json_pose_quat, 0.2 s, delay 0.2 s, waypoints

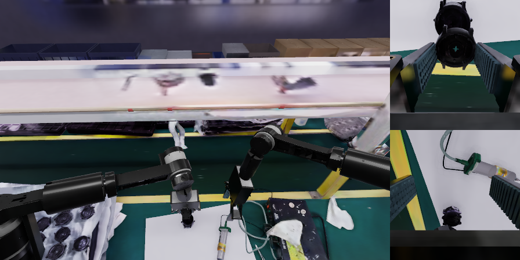R 457 -127 125, -5 17 -98, -100 -4 4, 83. L 470 37 88, 26 1 -97, -7 100 0, 44. Base. Camera 105 -2 840, 76 0 -65, 0 -100 0
{"right": {"position": [0.457, -0.127, 0.125], "rotation": [0.044, -0.718, 0.690, 0.075], "gripper": 0.083}, "left": {"position": [0.470, 0.037, 0.088], "rotation": [0.129, -0.037, 0.991, 0.003], "gripper": 0.044}, "base": [0.000, 0.000, 0.000]}

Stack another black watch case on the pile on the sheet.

{"right": {"position": [0.456, -0.128, 0.124], "rotation": [0.045, -0.718, 0.691, 0.075], "gripper": 0.084}, "left": {"position": [0.464, 0.033, 0.078], "rotation": [0.133, -0.069, 0.989, 0.008], "gripper": 0.030}, "base": [0.000, 0.000, -0.001]}
